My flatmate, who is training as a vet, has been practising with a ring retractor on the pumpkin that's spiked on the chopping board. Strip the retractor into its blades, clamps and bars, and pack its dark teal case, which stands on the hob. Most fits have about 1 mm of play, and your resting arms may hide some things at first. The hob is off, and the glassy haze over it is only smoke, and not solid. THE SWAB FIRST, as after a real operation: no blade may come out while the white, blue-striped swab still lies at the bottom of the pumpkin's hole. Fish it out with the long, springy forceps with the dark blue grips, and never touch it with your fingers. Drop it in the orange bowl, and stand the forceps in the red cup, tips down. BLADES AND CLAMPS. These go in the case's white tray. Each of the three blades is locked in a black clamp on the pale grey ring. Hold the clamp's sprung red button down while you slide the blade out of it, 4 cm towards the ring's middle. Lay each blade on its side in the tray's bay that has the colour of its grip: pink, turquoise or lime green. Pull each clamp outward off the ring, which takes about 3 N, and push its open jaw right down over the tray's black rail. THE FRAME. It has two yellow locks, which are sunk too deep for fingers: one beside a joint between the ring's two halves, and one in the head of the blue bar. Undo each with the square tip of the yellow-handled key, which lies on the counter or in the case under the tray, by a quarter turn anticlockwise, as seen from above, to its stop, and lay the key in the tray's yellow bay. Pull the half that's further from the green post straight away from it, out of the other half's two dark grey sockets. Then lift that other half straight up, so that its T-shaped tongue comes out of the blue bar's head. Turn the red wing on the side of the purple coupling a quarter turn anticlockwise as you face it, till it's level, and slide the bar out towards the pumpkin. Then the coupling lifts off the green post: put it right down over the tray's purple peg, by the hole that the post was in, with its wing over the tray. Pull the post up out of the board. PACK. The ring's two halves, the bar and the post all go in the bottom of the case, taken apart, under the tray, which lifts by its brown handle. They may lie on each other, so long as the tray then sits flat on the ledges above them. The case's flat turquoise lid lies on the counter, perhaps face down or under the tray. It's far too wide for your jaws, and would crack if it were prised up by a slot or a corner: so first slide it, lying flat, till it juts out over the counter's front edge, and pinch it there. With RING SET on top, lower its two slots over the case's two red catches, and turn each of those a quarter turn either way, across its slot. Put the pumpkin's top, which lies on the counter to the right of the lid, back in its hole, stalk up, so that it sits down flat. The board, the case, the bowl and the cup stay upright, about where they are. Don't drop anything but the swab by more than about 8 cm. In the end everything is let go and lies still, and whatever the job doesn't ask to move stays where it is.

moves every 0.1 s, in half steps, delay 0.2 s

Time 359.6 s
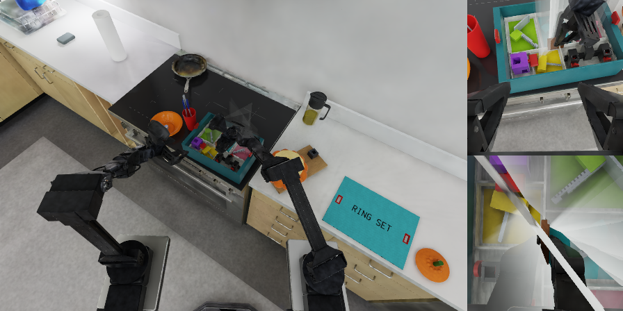C560 R485756415456584530553498585009 L452712386556559558572499431078

R500504504
R501504502
R500502504
R501504502
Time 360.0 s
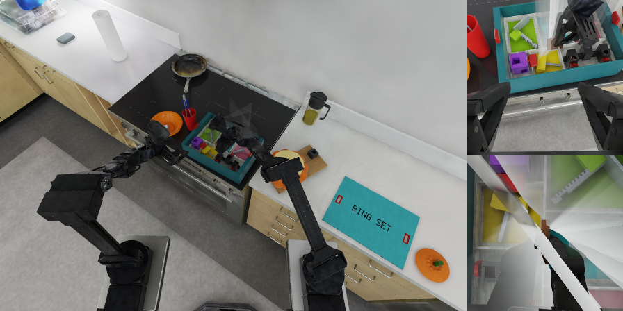C560 R484756416456584531553497585009 L452712386556559558572499431078

R501504502
R503504501
R502504499
R502504499
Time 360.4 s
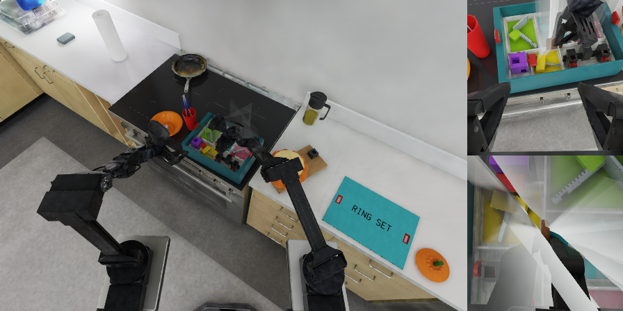C560 R484756416455584531553497585009 L452712386556559558572499431078

R502504499
R502504499
hold
R502504499
R502504499
R502504499
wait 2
R502504499
hold
R502504499
hold
R502504499
R502504499
R502504499
R502504499
R502504499499500498521
R502502499499500498522
R500500500500500500517
R498492501
R496492500
R496492501
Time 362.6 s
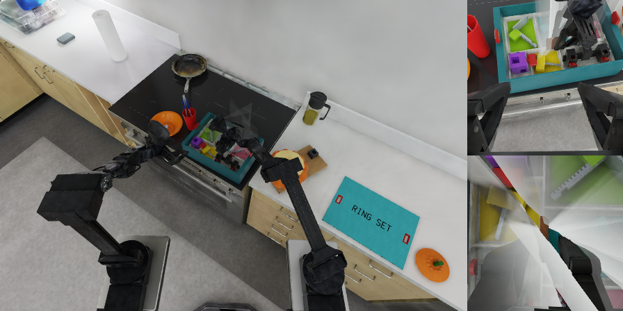C560 R485758416456585531553497584029 L452712386556559558572499431078

R497492499
R497446499
R498398501
R508366499500502500500
R521364494497504499500
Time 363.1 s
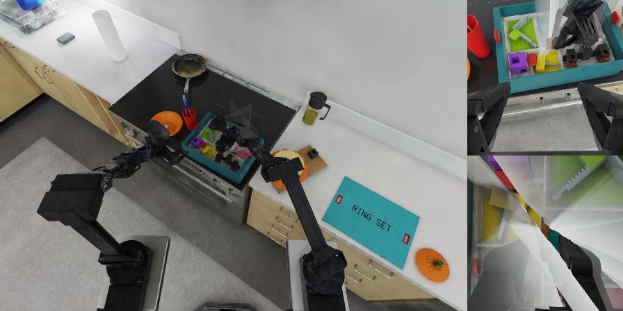C560 R485754416456584531553497584029 L452712386556559558572499431078

R548406486494508496500
R569446480491512493500
R583470477488514492500
R561482481492510495500
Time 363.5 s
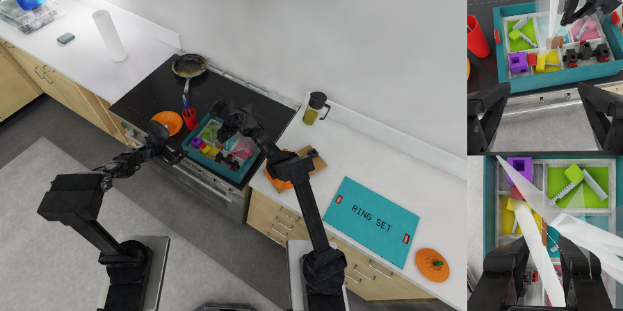C560 R489734415458585530556498583029 L452712386556559558572499431078

R561486481492510497506
R565486475490512495506
R575484473490516495500
R559488482492512497500
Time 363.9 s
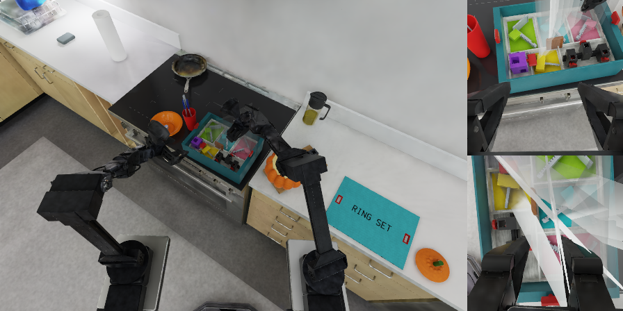C560 R501731412462588528561501579033 L452712386556559558572499431078

R564492482492512497500
R568494476492514495500
R579490470492516495500
R561494479494512496500
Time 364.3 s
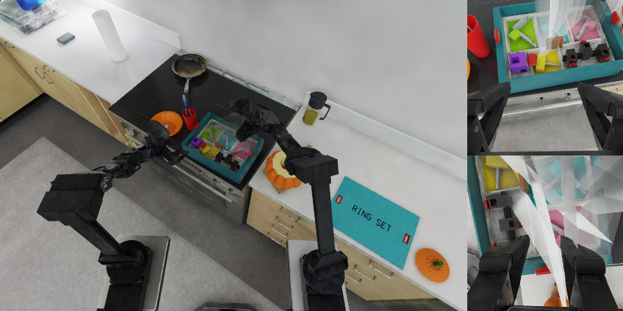C560 R512729409466590527568503574034 L452712386556559558572499431078

R563496480492514497506
R568498476492516497506
R577496471492516495500
R561500479492512497500
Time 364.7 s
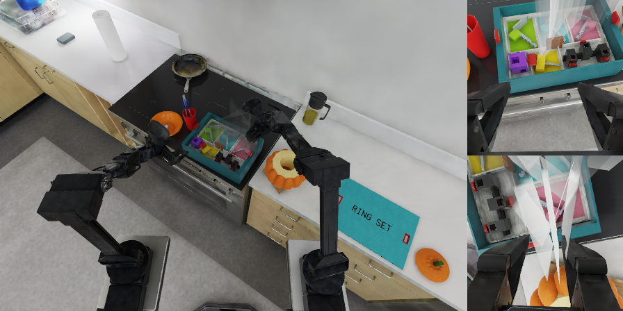C560 R524727406471592526574504567038 L452712386556559558572499431078

R564500478492514497500
R568502472492516497500
R578504468490518497500
R561504479493514498500
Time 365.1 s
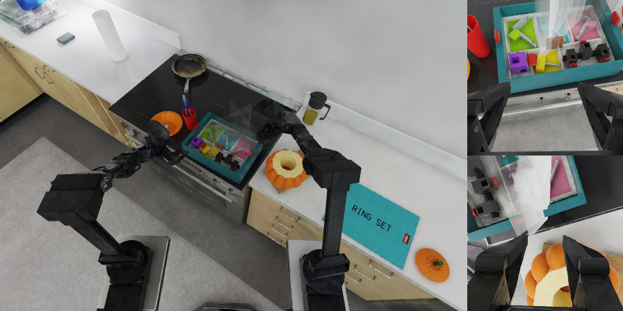C560 R535726403474593526579505561039 L452712386556559558572499431078

R562508477492516497505
R567508473492516497505
R578508468490518497500
R564508476492514497500
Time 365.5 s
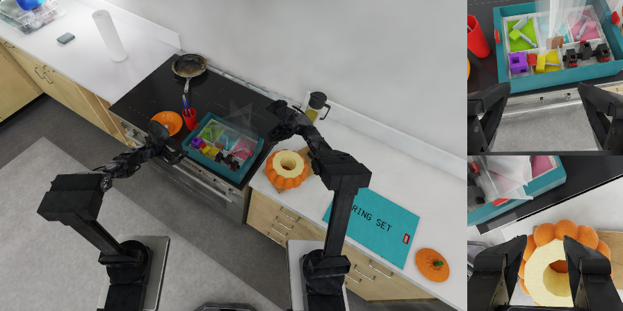C560 R547726400478594525585506552042 L452712386556559558572499431078

R564510476492516497500
R564512471492518497500
R576512469490520497500
R562512477493516498500
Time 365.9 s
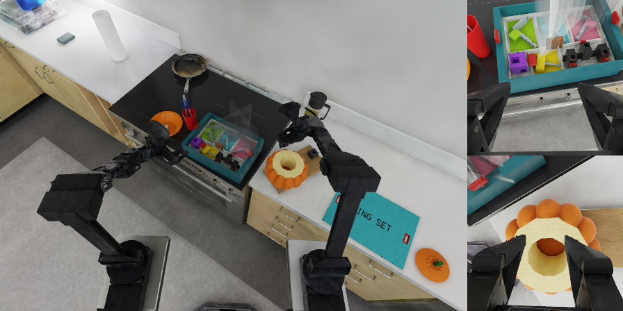C560 R558726397482595524590506543043 L452712386556559558572499431078

R563514474493516498506
R563516470491518499506
R575518467490520497500
R561516475493516498500
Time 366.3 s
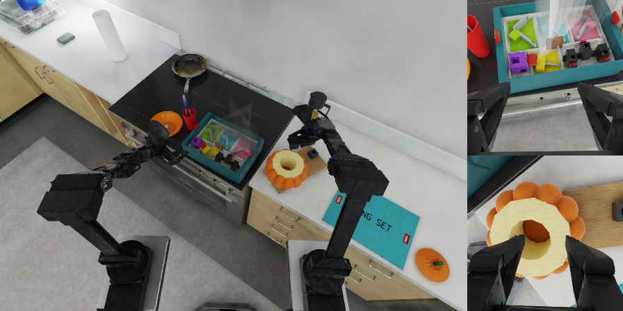C560 R570727394485596523594507533047 L452712386556559558572499431078

R558518474493516498500
R564520471491518499500
R573522468491520499500
R560520473491516499500
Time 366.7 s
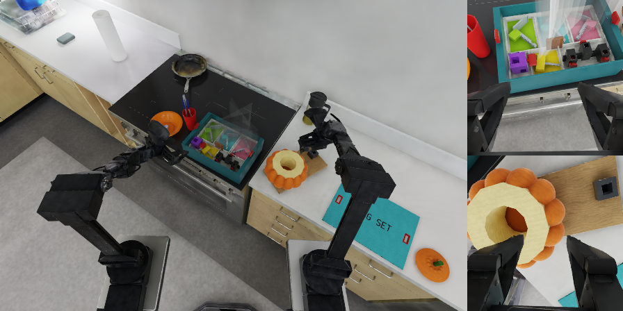C560 R581728391488597522597507523048 L452712386556559558572499431078

R560526471491518499506
R561532468489518500506
R571536467489520500500
R557534470489516500500
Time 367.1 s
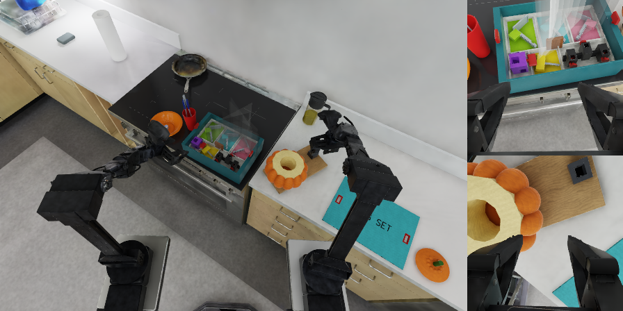C560 R593729389492597521599506512052 L452712386556559558572499431078

R556534472492516501500
R560534473492518501500
R573538472491520499500
R560530477493516498500
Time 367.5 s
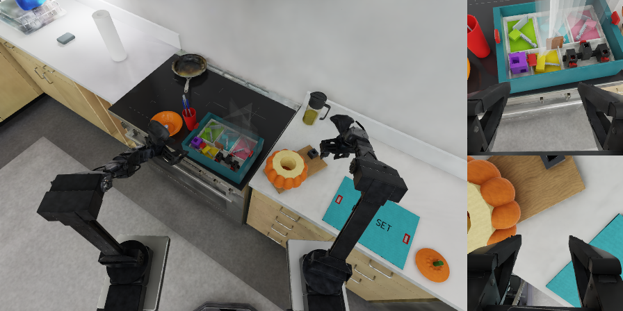C560 R604732385494598518600506501053 L452712386556559558572499431078

R558530478494516500506
R563532480494518500506
R574538476494520500500
R558532478494516500500
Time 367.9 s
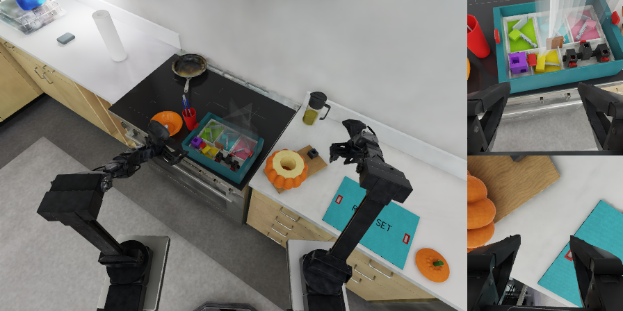C560 R614735381496599517599505491056 L452712386556559558572499431078

R556532479494514500500
R561536479494516500500
R570542476494520500500
R557534476496516500500
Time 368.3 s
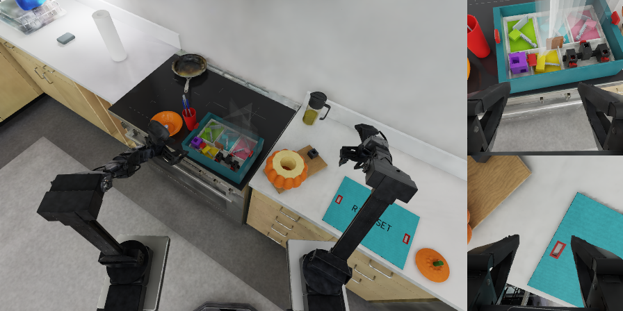C560 R627739378498599515598505480058 L452712386556559558572499431078

R557534476496514500505
R561538479496514500505
R570542476496518500500
R555534477496514500500
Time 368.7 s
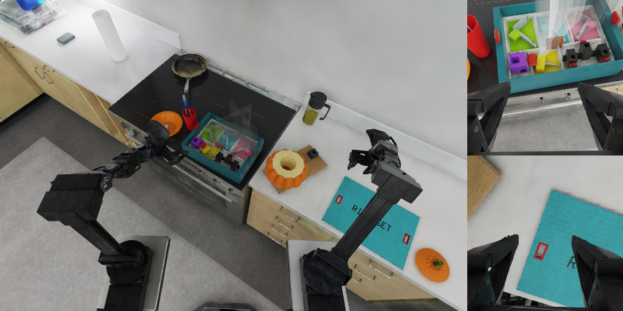C560 R637744375500599514595504470061 L452712386556559558572499431078

R555534477496514500500
R560540477495514498500
R570546476497516497500
R554536478497512499500
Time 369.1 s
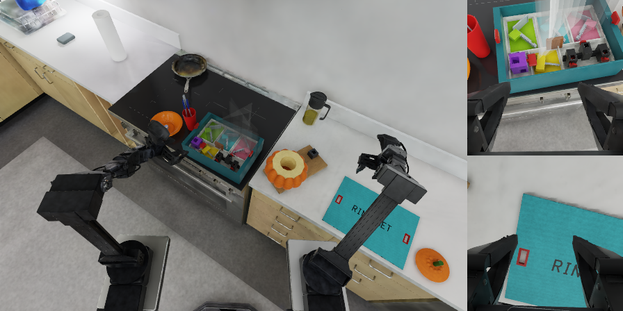C560 R648748372502599513592503461062 L452712386556559558572499431078

R555536477497514499505
R561540479499514498505
R568548476497516497500
R552538478497512499500
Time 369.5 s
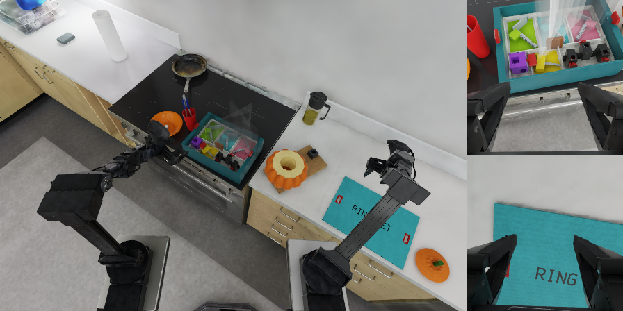C560 R659753369505599512589501454065 L452712386556559558572499431078

R554538478499512498500
R556544479499512496500
R560550477499512496500
R545538478499510496500
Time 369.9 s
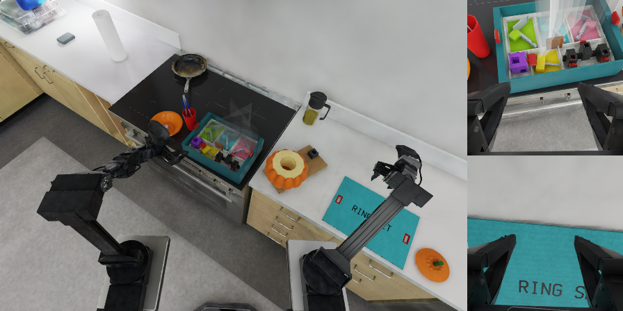C560 R668758366507599512585500448067 L452712386556559558572499431078

R528540485499506498500
R514544492
R507548495
R504536494
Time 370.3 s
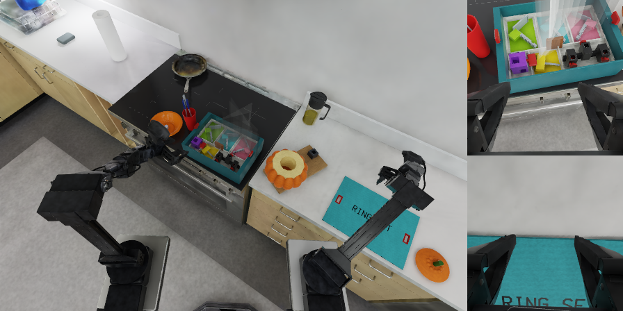C560 R676765364510599512582498443067 L452712386556559558572499431078

R504528494
R504528494
R502528495
R500524496
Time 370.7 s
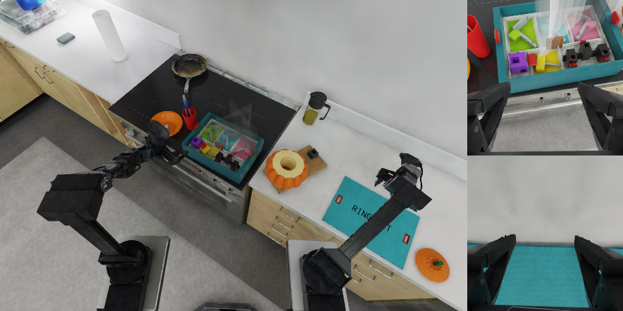C560 R677769364510599511582498442067 L452712386556559558572499431078

R502522493
R502524495
R502524495
R500524494
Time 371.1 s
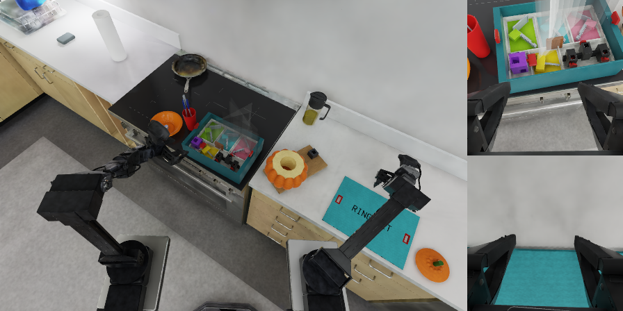C560 R677772364510599511582498442067 L452712386556559558572499431078

R500518494
R500514496
R500512494
R500510496
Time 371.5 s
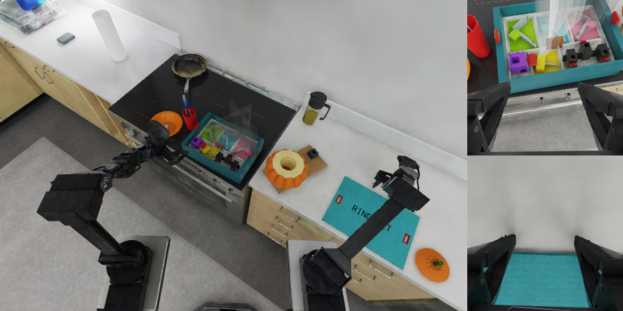C560 R677774364510599512582498442067 L452712386556559558572499431078

R500510494
R500510494
R500506496
R503504497
R500506496
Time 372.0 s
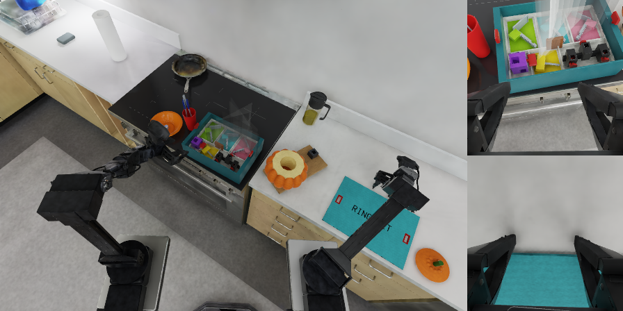C560 R677774364510599511582498442067 L452712386556559558572499431078

R499506496
R498506494
R498506494
R499504496
R499504496
R499504496
R499504496
R487504482
R475504467
R466502455
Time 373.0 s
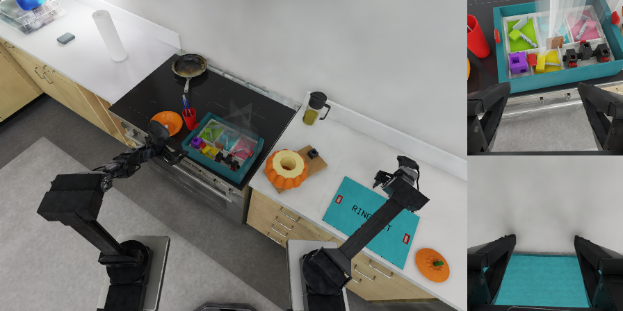C560 R677774364511599512582498443067 L452712386556559558572499431078

R462502450497500503500
R468502467
R468502472
R468502472
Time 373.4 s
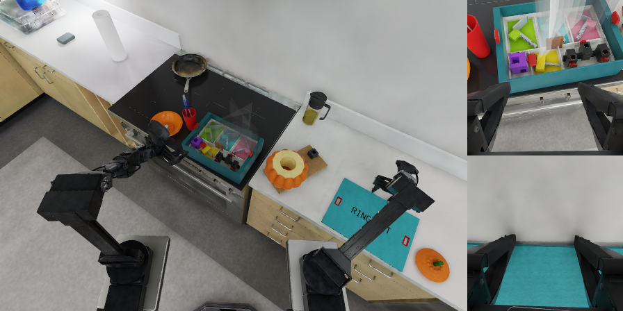C560 R674774358512599512582497442067 L452712386556559558572499431078

R467502470
R474502478499498503500
R476502481
R478502481
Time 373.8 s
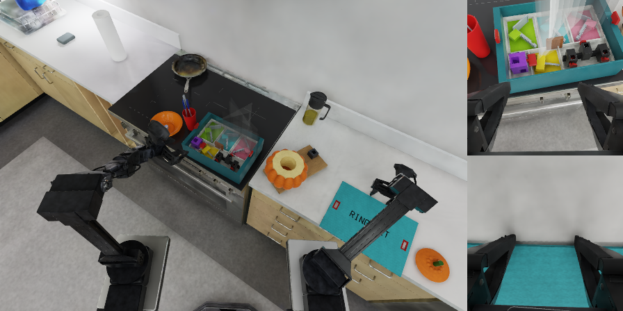C560 R671774354512599512582497442067 L452712386556559558572499431078

R477502479497498503500
R476502481
R476502481
R476502481
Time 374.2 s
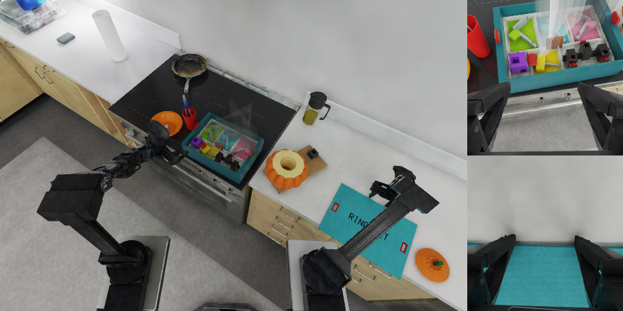C560 R669774352512599512582497443067 L452712386556559558572499431078

R482502486
R486502490
R486502492
R486502492
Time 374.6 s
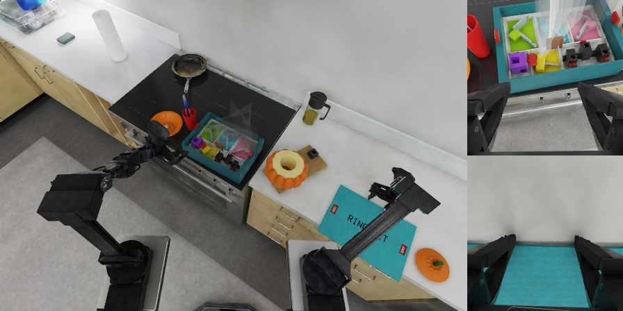C560 R668774350512599512582497443067 L452712386556559558572499431078

R486502492
R490502495
R490502497
R492502497
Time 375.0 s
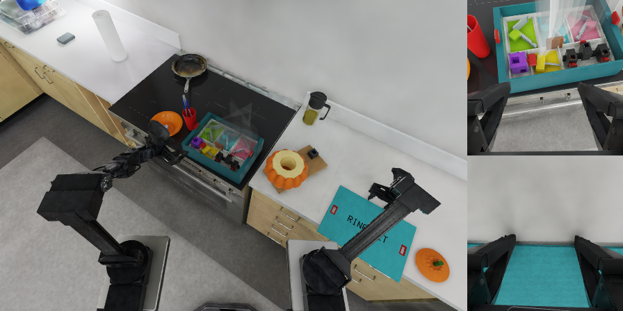C560 R667774349511599512582497443067 L452712386556559558572499431078

R493502498
R493502498
R493502498
R494502500
R493502498
R496502500
hold
R496502501
R496502501
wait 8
R499488503
R502474506
R505460509
R515450516
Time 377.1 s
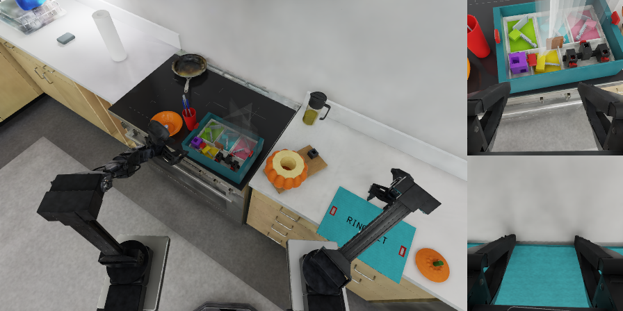C560 R666774348510599511583497444067 L452712386556559558572499431078

R519442516501496480500
R520440514500494466500
R515442511503490456500
R510442509506488453500
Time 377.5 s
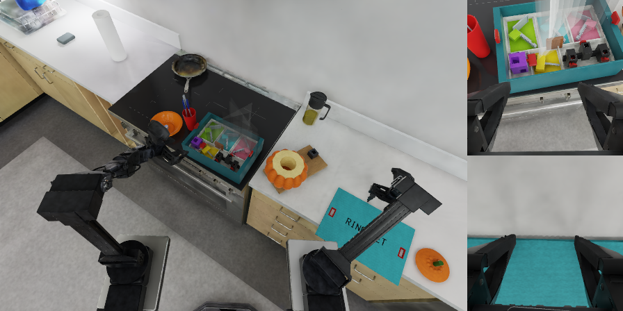C560 R665771346511599507583494444067 L452712386556559558572499431078

R503444490516488458496
R496446478524484463500
R486452463533488475493
R481460450537492486495
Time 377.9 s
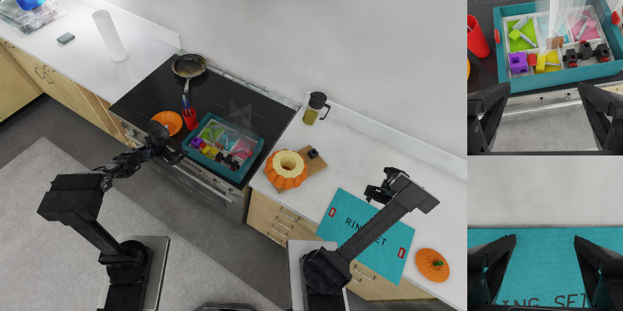C560 R663765344531595508582478447066 L452712386556559558572499431078

R482468451534496494500
R482472451537504501500
R476478449539506507500
R484482463528504506500
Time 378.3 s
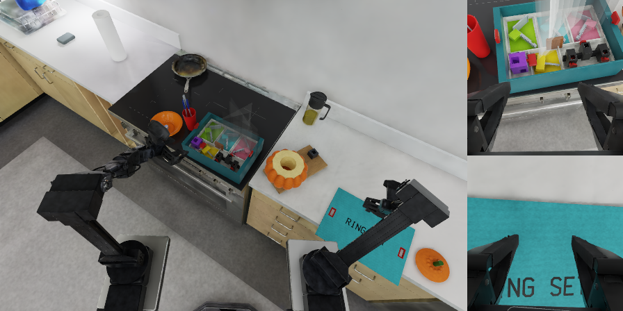C560 R657760333538588528582482445060 L452712386556559558572499431078

R486484463528508511495
R479488461530508516495
R477490451534512521495
R478492448533516524500
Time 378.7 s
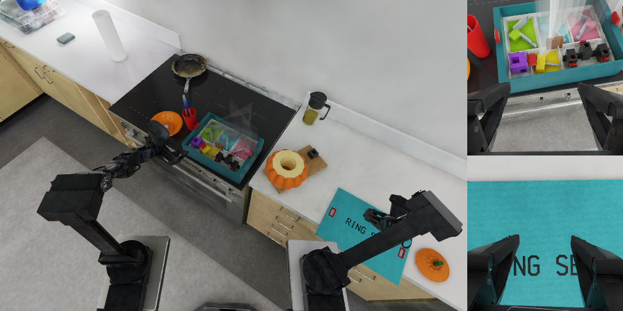C560 R653759324533585541579498439057 L452712386556559558572499431078

R476494454533516526500
R472500455532514528500
R472502455530514529500
R473502457530514529500
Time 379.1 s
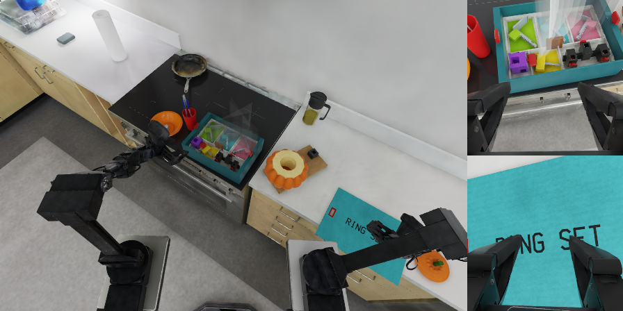C560 R649758315527581552572519433054 L452712386556559558572499431078

R474504459528514530500
R475502458528514530500
R480500458530512529494
R486500458530512529494
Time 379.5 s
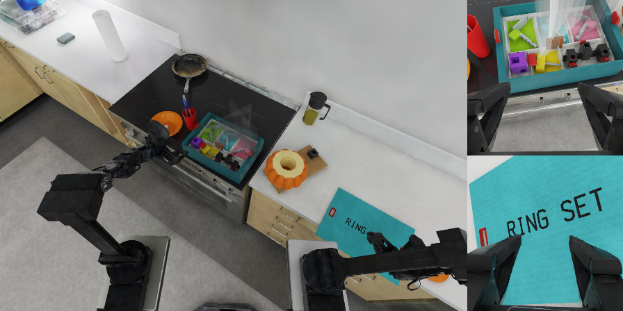C560 R643759305517574565556547432054 L452712386556559558572499431078

R485502454530512529500
R483502455530510529500
R483502451530508529500
R481502450530506529500
